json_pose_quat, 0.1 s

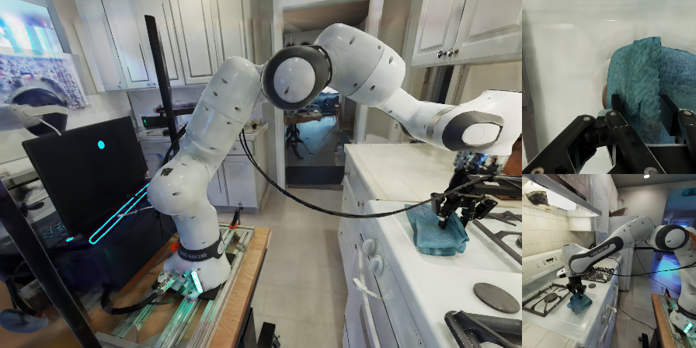R 681 166 37, -4 0 -100, -100 -4 4, 39. Camera 314 -424 431, -25 89 -39, 97 25 -7
{"arm": {"position": [0.681, 0.166, 0.037], "rotation": [0.014, 0.721, -0.692, -0.014], "gripper": 0.039}}

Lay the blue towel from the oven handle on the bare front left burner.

{"arm": {"position": [0.680, 0.167, 0.038], "rotation": [0.013, 0.721, -0.692, -0.013], "gripper": 0.035}}
